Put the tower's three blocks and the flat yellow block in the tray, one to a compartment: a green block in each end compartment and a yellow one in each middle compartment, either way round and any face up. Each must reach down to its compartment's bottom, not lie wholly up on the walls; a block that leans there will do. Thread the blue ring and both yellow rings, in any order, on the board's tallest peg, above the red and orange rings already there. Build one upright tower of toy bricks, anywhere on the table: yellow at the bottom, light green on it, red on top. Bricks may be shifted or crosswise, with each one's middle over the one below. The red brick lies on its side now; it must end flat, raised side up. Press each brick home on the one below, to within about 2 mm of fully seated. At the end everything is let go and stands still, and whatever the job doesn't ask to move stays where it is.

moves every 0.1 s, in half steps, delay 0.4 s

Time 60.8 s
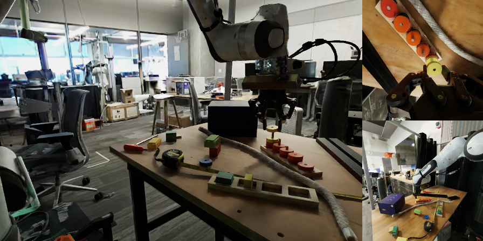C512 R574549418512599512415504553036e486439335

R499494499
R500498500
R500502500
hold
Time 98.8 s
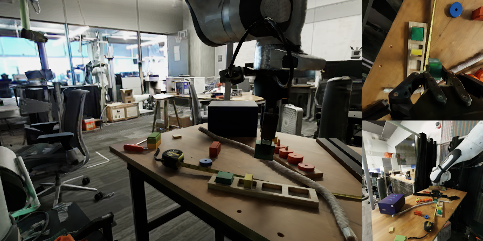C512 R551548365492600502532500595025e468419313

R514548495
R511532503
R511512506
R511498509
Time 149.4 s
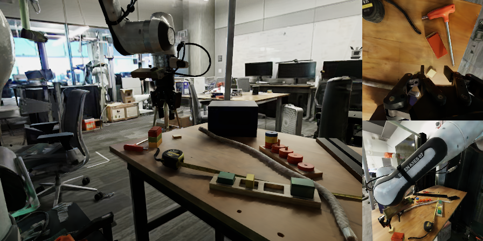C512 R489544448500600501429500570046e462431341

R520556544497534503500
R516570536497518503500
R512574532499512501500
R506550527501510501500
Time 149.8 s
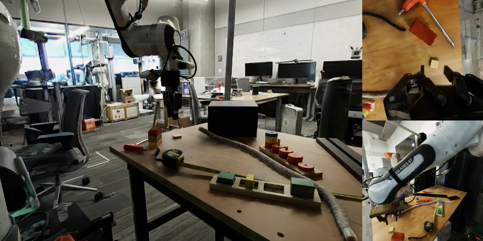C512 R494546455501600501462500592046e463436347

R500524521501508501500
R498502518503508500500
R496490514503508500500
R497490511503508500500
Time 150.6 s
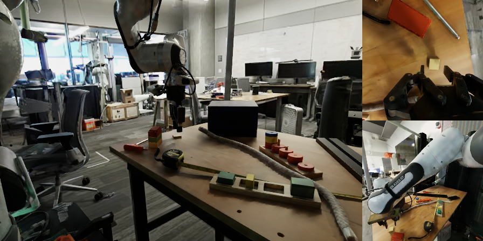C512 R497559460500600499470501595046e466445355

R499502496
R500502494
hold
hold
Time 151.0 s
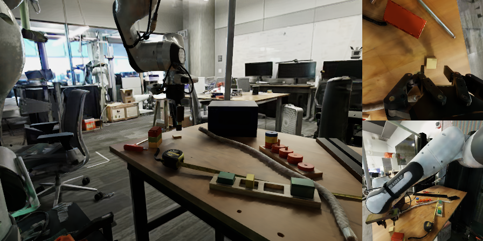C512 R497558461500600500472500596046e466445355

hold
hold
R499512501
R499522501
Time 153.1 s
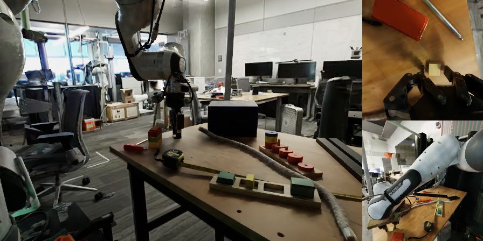C512 R496566461499600499472501596046e466448357

R502502496500498500465
R500500497500498500474
R500500497500498500475
R500500497500498500475
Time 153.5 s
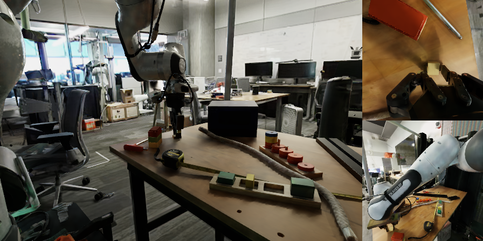C512 R496566461499600500472500596031e466448357

R500500497
R500500497
R502500496
R500500494
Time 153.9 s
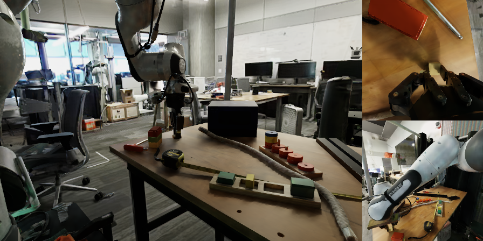C512 R496566461500600500472500596026e466448357

R500500494
R500500494
R500500494
R500500494
R499500496
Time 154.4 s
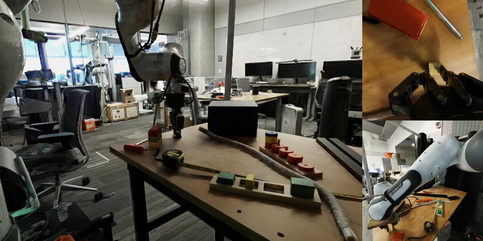C512 R496566461500600500471500596026e466448357

R500500497
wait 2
R502470496
R502442496
R516408467499508501490
R527380441500516500490
R545396398500524500490
R554422366500532503490
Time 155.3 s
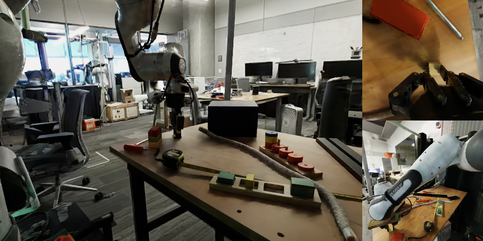C512 R497566461500600500471500596026e466447356

R557454344500536503490
R557476339501536504490
R557484344504536502490
R553484350506536500490
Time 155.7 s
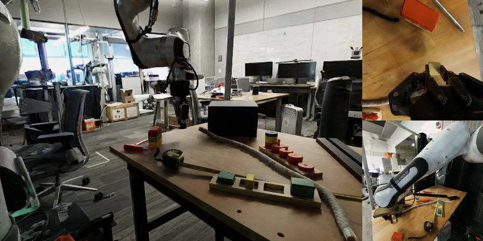C512 R503553453501600500476501597026e466439349

R555482354507534502490
R554480357507534502490
R557478360508534500490
R561478362508532500490
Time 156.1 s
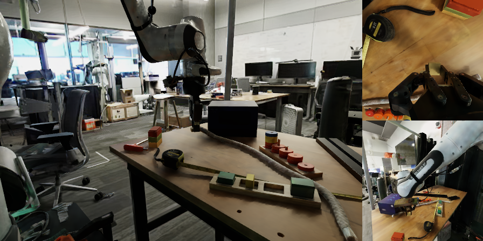C512 R515551428500600497491503600026e466429336

R564478365508532500490
R565478366508530500490
R568478369507530499490
R571478369509530498490
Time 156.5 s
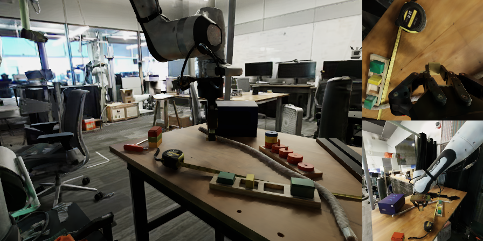C512 R525552403500600496507504600026e465423325

R572482374509530498490
R573484375509530498490
R565502399509522498490
R555518424507516496490
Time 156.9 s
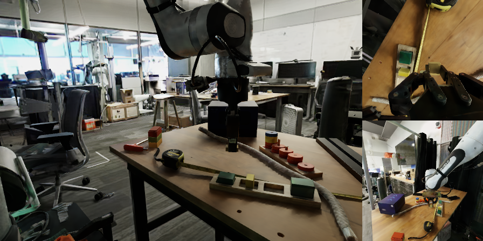C512 R536552379499600496522504597026e464419315

R540538461506510497490
R530552489506506497490
R526542509506504497490
R527528518
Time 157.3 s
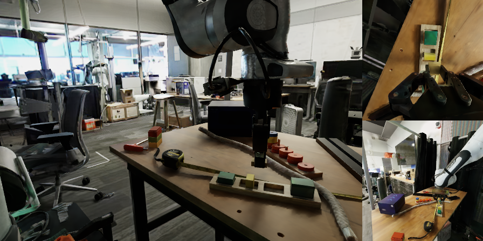C512 R545553358498600497535503593026e464418309

R529510520
R530498521
R530492521
R529492523
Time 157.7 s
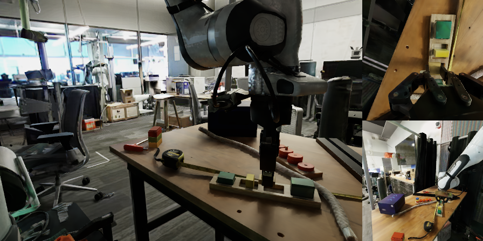C512 R546559352498600498538502592026e467418310

R526494520
R520496514
R514502509
R507504505
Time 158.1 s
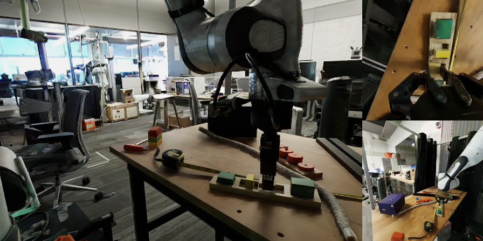C512 R546560352499600499538501592026e468419311

hold
hold
R496498501
R496496501
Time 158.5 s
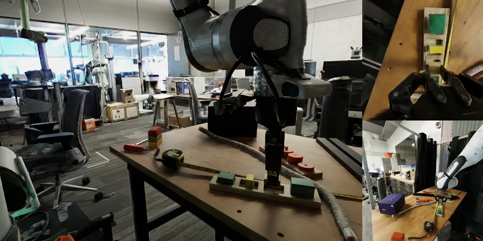C512 R549559354500600501539499592026e469419312

R496496498
R496496498
R496496498
R496496498
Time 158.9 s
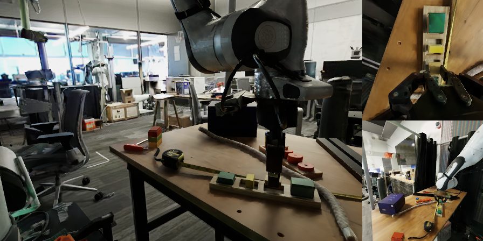C512 R550560354500600500539500592026e469420312

R496496498
R496496498
R496496498
R496496498
R496496498
R496498498
R496498498
R495500497
R495500497
R497500497
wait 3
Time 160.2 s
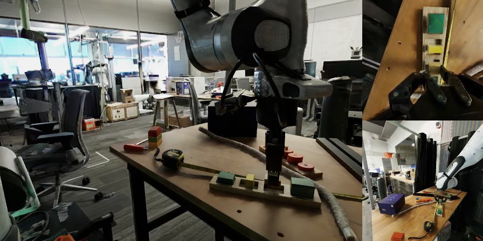C512 R550560355500600501539500592026e469420312

hold
R504506502
R508510500
R511514501
R511518501
R513520502
R511522503
R512524505
R512524505
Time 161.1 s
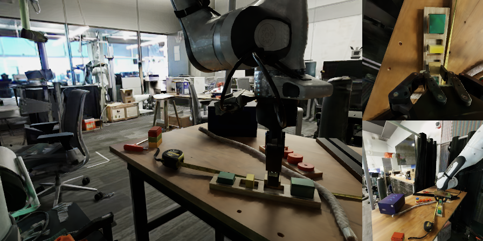C512 R549560354500600501539500592026e469420312

R514522506
R515520505
R517518507
R518516505
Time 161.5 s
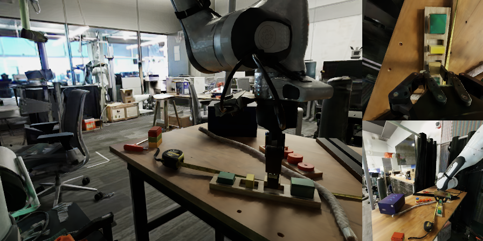C512 R549560354499600500540500592026e469420312

R518516505500496497515
R517516507500496497515
R517514507500498497515
R514510506499498499509
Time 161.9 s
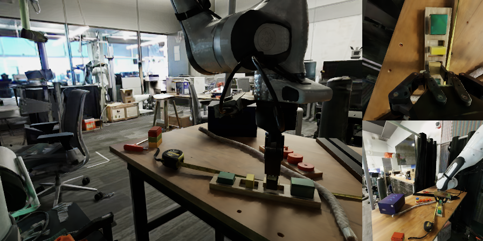C512 R549561354498600500540501592026e470420312

R511504506
R507500505
hold
hold
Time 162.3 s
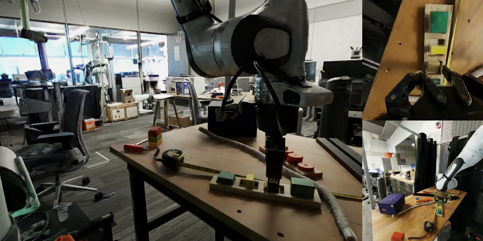C512 R550563354499600500539500592040e471421313

R496498498
R496498498
R496498498
R496468498
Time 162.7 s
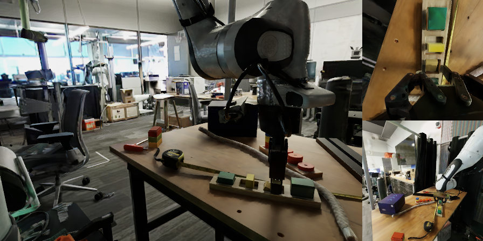C512 R551563355500600500538500592041e472421314

R496440498
R492392494500500500540
R486350491500500500540
R481322485500502500537
R476310479500506500529
R459322464499506499520
R444340453499506499513
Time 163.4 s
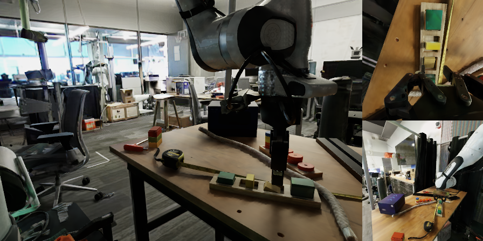C512 R552557356499600500537500593047e469420312

R439410447497506500505
R440474449497508500500
R454512458497508500500
R468522467497508500500
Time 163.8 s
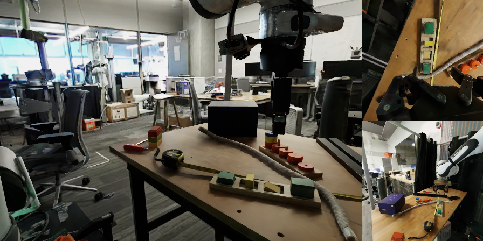C512 R550531355499600501536499593078e457415300

R483514478497506497500
R492506483499506496500
R495502486499506496500
R496500487499506496500
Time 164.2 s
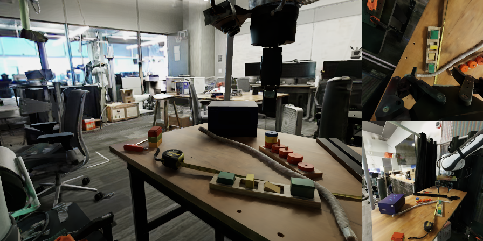C512 R543523350498600501536500593080e448414292

R495500488499506496500
R495498491
R497498494
hold
